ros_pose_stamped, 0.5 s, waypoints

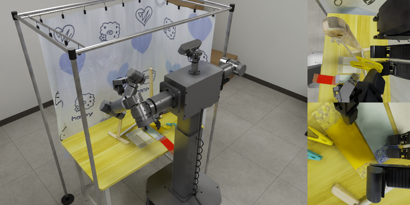R 412 -33 37, -10 -22 -97, -91 -38 18, 84, tips -60 -46 148, -83 -141 146, -60 -161 144, -6 -90 62. L 489 157 403, -30 -16 -94, 81 49 -34, 0, tips -58 103 101, -54 108 108, -26 118 110, -11 105 32. Camera -910 1076 1458, 63 -53 -56, -65 -76 0
right_pose: {position: {x: 0.4124, y: -0.0329, z: 0.0369}, orientation: {x: 0.829, y: -0.546, z: 0.017, w: 0.118}}
right_gripper: {position: 0.0841}
right_thumb: {thumb_x: -0.0595, thumb_y: -0.0457, thumb_z: 0.1477}
right_index: {index_x: -0.0834, index_y: -0.1405, index_z: 0.1457}
right_middle: {middle_x: -0.0603, middle_y: -0.1614, middle_z: 0.1436}
right_ring: {ring_x: -0.0060, ring_y: -0.0896, ring_z: 0.0617}
left_pose: {position: {x: 0.4888, y: 0.1566, z: 0.4029}, orientation: {x: -0.486, y: -0.857, z: 0.146, w: 0.092}}
left_gripper: {position: 0.0000}
left_thumb: {thumb_x: -0.0578, thumb_y: 0.1033, thumb_z: 0.1008}
left_index: {index_x: -0.0545, index_y: 0.1076, index_z: 0.1076}
left_middle: {middle_x: -0.0261, middle_y: 0.1176, middle_z: 0.1099}
left_ring: {ring_x: -0.0112, ring_y: 0.1050, ring_z: 0.0320}

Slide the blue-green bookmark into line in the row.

right_pose: {position: {x: 0.4187, y: -0.0315, z: 0.0369}, orientation: {x: 0.830, y: -0.545, z: 0.021, w: 0.119}}
right_gripper: {position: 0.0869}
right_thumb: {thumb_x: -0.0590, thumb_y: -0.0463, thumb_z: 0.1473}
right_index: {index_x: -0.0831, index_y: -0.1399, index_z: 0.1455}
right_middle: {middle_x: -0.0599, middle_y: -0.1608, middle_z: 0.1435}
right_ring: {ring_x: -0.0061, ring_y: -0.0893, ring_z: 0.0606}
left_pose: {position: {x: 0.4889, y: 0.1568, z: 0.4032}, orientation: {x: -0.486, y: -0.857, z: 0.145, w: 0.092}}
left_thumb: {thumb_x: -0.0577, thumb_y: 0.1034, thumb_z: 0.1006}
left_index: {index_x: -0.0547, index_y: 0.1085, index_z: 0.1083}
left_ring: {ring_x: -0.0112, ring_y: 0.1049, ring_z: 0.0322}
